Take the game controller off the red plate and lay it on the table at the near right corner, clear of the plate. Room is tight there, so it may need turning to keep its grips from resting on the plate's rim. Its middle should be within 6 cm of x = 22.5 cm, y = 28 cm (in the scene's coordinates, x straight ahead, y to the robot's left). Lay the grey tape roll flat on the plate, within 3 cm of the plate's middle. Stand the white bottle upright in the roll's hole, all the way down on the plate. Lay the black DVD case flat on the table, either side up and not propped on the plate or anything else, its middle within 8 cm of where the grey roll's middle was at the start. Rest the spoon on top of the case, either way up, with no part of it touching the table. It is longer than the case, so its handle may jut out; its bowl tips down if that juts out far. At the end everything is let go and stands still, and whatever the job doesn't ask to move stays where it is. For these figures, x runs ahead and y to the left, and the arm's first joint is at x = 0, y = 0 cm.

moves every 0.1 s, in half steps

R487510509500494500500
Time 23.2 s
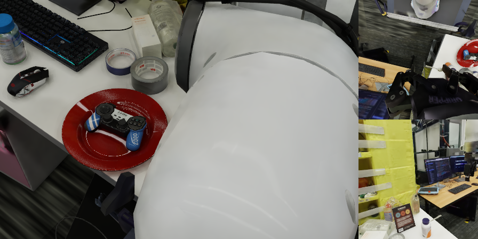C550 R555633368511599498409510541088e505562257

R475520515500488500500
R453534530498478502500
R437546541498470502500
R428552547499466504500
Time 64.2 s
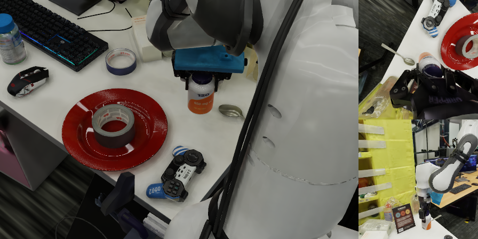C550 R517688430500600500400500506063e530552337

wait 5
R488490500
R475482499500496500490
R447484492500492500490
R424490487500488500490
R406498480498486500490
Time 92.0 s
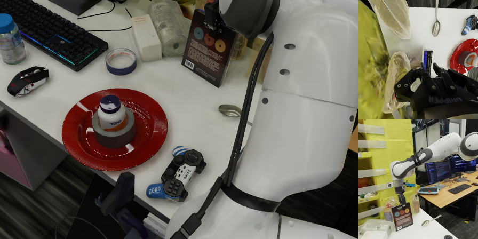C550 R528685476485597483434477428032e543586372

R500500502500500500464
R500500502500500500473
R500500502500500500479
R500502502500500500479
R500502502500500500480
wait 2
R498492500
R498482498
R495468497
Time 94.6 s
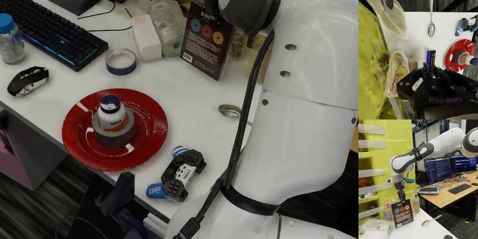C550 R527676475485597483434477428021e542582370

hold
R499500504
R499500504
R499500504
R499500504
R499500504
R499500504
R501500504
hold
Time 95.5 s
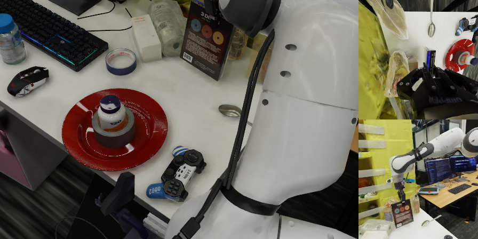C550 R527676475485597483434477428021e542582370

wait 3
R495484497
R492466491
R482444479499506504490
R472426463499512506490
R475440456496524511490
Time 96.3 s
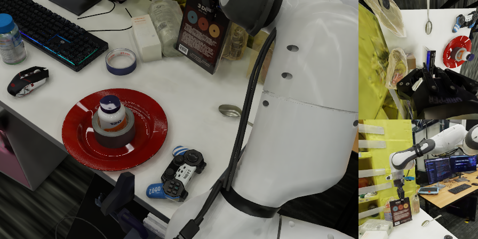C550 R524669475481597485432476431021e542578367

R483458456495532515490
R487482458494540520490
R488498462497544523490
R486508462497544523490
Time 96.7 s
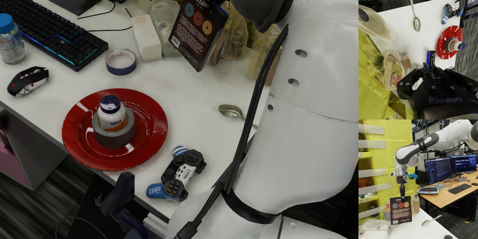C550 R521665470468594489423467446021e544572362

R484510460497544523490
R481512459496544521490
R480512459496546521490
R480514461496546521490
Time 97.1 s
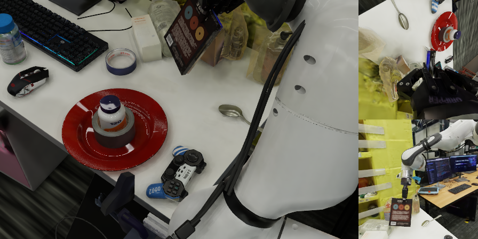C550 R518667467453588497417455466021e547567356

R482514461498546521490
R482516463498546521490
R482518463498544521490
R480520461496544521490
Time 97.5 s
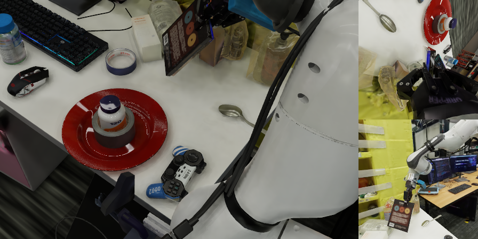C550 R515671463443582509418444487021e547563351

R478524462496544521490
R476524464498544521490
R477522466498544521490
R475524466500542520490
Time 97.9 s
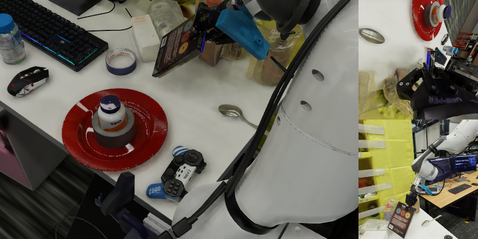C550 R512676459437574522425434509021e547560348

R473526469500540520490
R469536469500540520490
R465544468502540522490
R464548473502538522490
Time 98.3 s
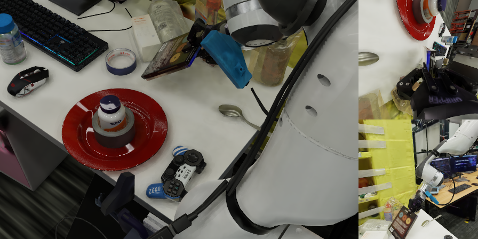C550 R508682454436567537438426527021e548559347

R465550480502536520490
R474536493503524516490
R478530504504516511490
R482524512504512511490
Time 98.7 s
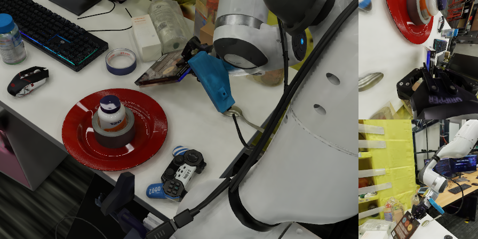C550 R505689450438563546448423537021e549561348

R485514517506508507490
R485516515506504507490
R483514516505502505490
R483514518507502505490
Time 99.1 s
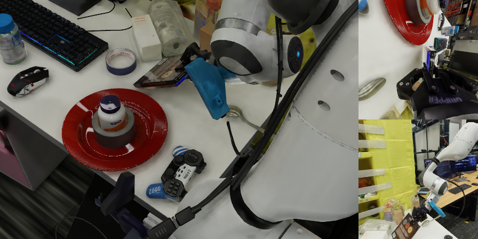C550 R504692449438562549452421539021e550563350

R483512518507502505490
R486512519507500505490
R486512521505500503490
R486514521505502503490
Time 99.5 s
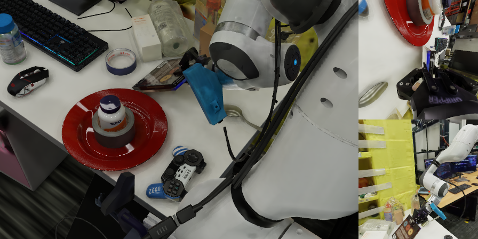C550 R503695448438561550454421540021e551564351

R486512523507502503490
R487506525507500503490
R487502527507498503490
R489498529507498503490
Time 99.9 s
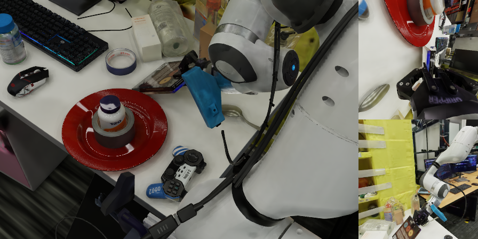C550 R503697447439561550455421541021e552565352

R489498529507498503490
R489498529507498503490
R489498525507498503490
R489498518
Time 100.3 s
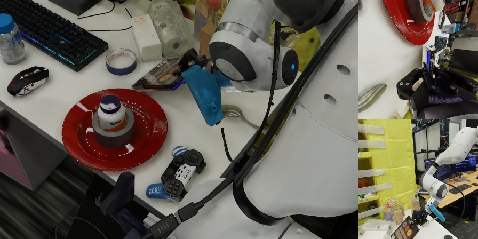C550 R502696450438560551455420539021e553566353

R492498510
R495498503
R496496501
R498496498
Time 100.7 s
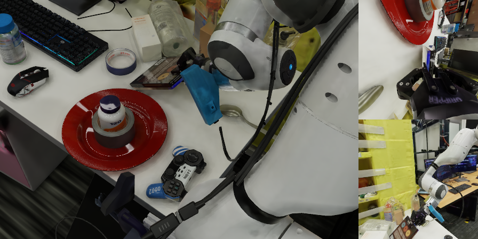C550 R501697451438559552455419538021e553567354

R500496498
R502496498
R502498498
R504498497
R503498495
R503498495
R503498495
R503498495
R503498495500500498530
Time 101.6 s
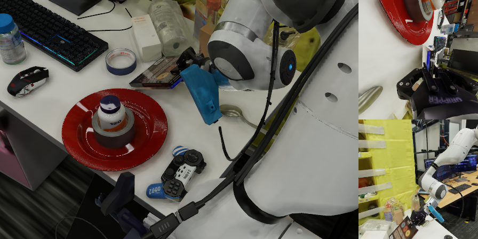C550 R501696451437558552455419538021e553567354

R503498495500500498530
R501498496500500498529
R501500496498500498520
R502518491498500498512
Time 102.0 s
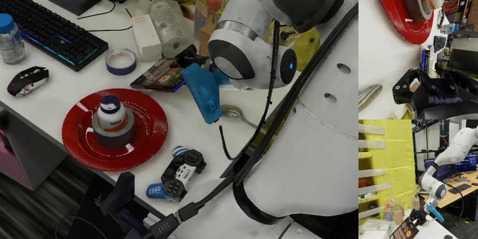C550 R501696451438558552455419537049e553567354

R506534489
R510552488
R512564487
R510568490
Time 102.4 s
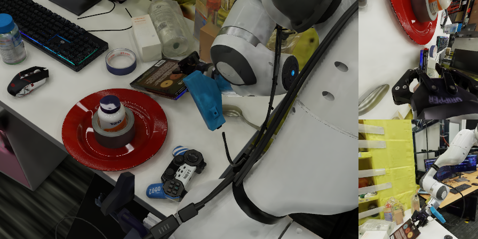C550 R504701449439560552454420538051e553568355

R507570493
R513556491
R516544489
R522524487
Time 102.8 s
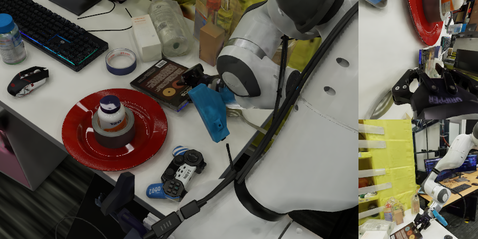C550 R507707446439560552454420538051e556571357

R525510483
R523490483502494498500
R523474483501488496500
R527472480501474485500
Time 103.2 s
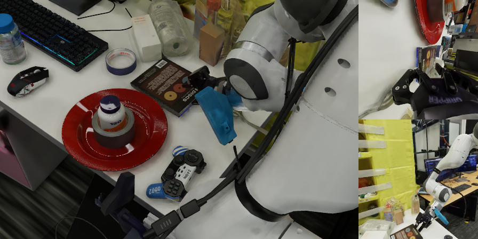C550 R510706445438560551452420536051e556570355

R531474480500464478500
R534484477499460474500
R536494474498458472500
R538502474500458469500
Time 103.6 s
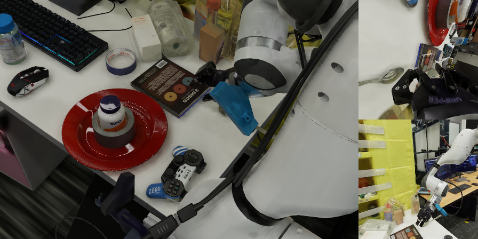C550 R516703443438567540436427523051e554566352

R536506474500456467500
R534508475498456468500
R534506477498456468500
R535504481500458467500
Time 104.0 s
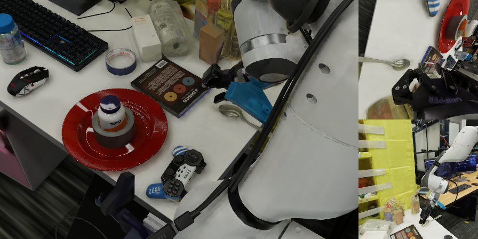C550 R522703439442577527421439505051e551563350

R537504482500458467500
R538504484500456467500
R538506484500456467500
R538506488502456467500
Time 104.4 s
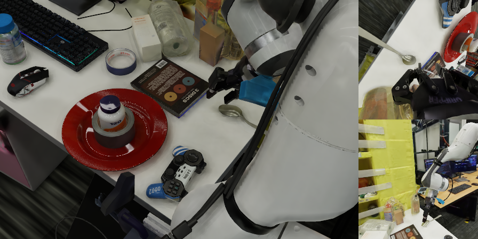C550 R528703436451586515413452486051e548561349

R539506490502456469500
R539506490502456469500
R541506492502456467500
R541506492502456467500
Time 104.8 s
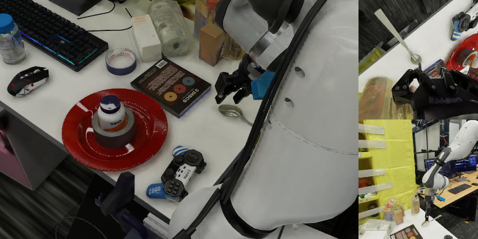C550 R534703434462592507412467465051e545560348

R539506492502456467500
R539506492502456467500
R541506490502456467500
R539506490502458469500
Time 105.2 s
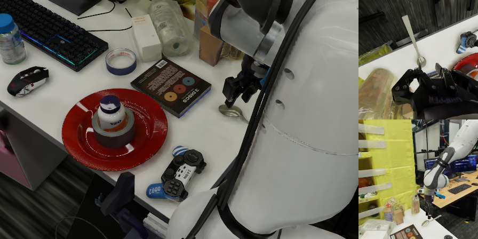C550 R540703432476597501418481446051e542559347

R535506491502462471500
R529506494503468475500
R518508498503478483500
R515512501505478483500
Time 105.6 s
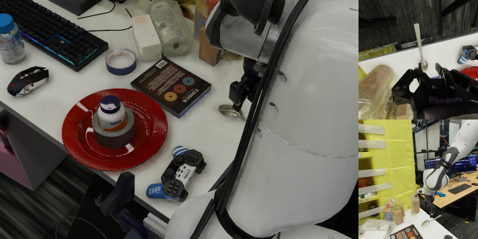C550 R544702430486599498425488435051e541558347

R515518503506474480500
R515520505506470478500
R509524506506472478500
R506524509506474480500
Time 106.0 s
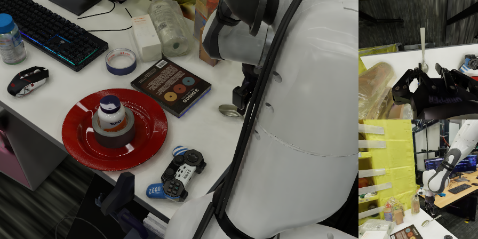C550 R546703429495600498433495426051e539558347

R502520510505484487500
R500518512504490491500
R500516512505494495500
R501514514505496495500
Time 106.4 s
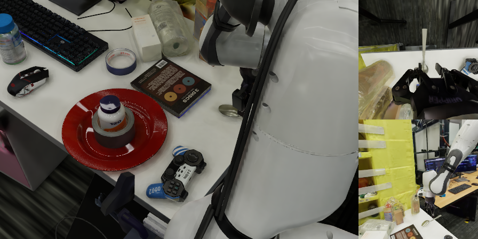C550 R546704429498600498436497423051e538558347

R501514514505496497500
R499514515505496497500
R498514511
R496514509
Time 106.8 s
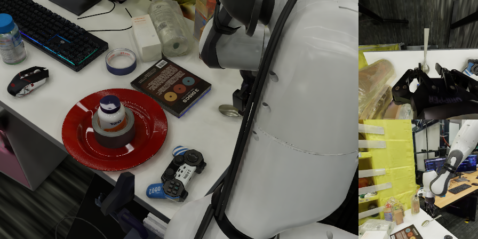C550 R547705430500600500438500422051e538558347

R495512507
R497508505
R497504505
R499500504
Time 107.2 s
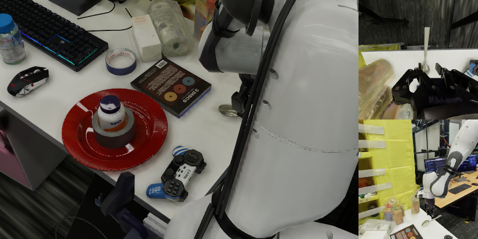C550 R546706430500600500438500422051e539559348

R499498506
R501496506
R501498504
hold
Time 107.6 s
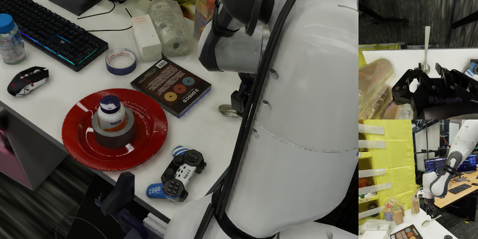C550 R546706431500600501438500422051e538559348

hold
hold
hold
R502510498498500500490
R504520499498500500490
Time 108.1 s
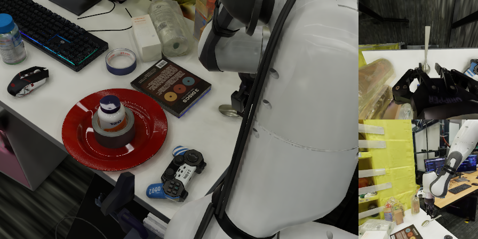C550 R546706431500600500438500422044e539559349

R504534499498500500493
R504542501
R503542504
R503538504
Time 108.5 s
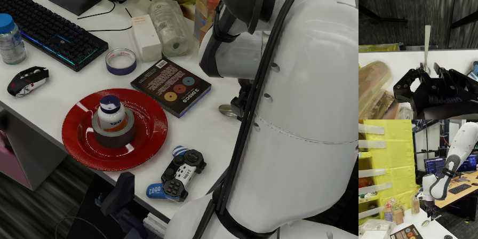C550 R546712430499600499438499422041e540562352

R505532505
R505522505
R507518505
R507518505
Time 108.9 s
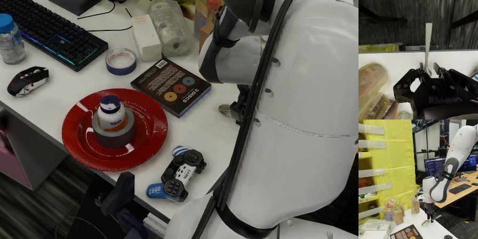C550 R546715430499600499438498422041e540564355

R507518505
R507518505
R507512505
R507508503
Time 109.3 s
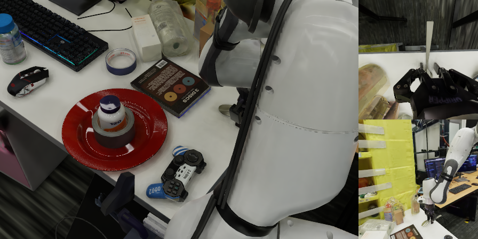C550 R546718430499600499438498422041e541565356

R509502502
R509502502
R509502502
R507502503
R506502501
R504502499
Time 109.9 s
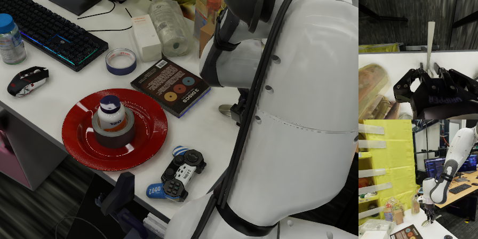C550 R547718431499600499438499422041e541565356

hold
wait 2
R497502496
R497502496
R497502496
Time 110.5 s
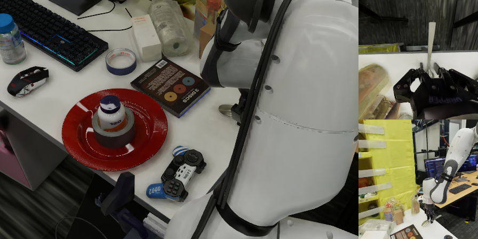C550 R547718431500600500438500422041e541565356

R497502496
R497502496
R497502496
R497502496500500500460
R497502496500500500460
R497502495500500500463
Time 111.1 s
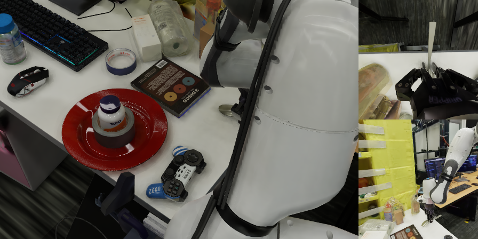C550 R547717431500600500438500422024e541565356

R496498493500500500472
R498500492500500500481
R500500492500500500488
R500500492500500500488
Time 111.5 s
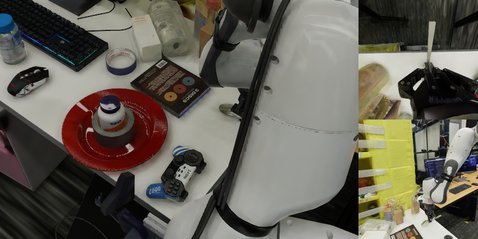C550 R546717431500600500438500422012e540565356

R500500492500500500488
R500486492
R500472492
R500454492
R500436492
R500426492
R500422490
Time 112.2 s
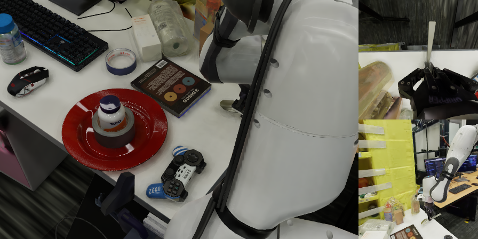C550 R547713432501600501438501422012e540563354

R497436486
R495452485
R495468485
R493476487
